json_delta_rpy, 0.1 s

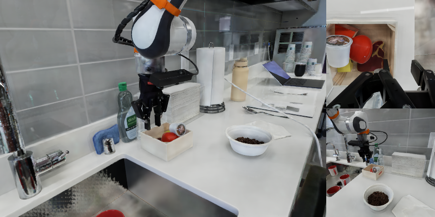R 540 37 112, 0 1 -100, 6 100 1, 37. Camera 100 453 370, 65 -69 -32, -74 -68 -4

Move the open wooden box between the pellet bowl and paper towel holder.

{"arm": {"position": {"x": 1.1, "y": 0.2, "z": -13.4}, "grip": 0.43}}
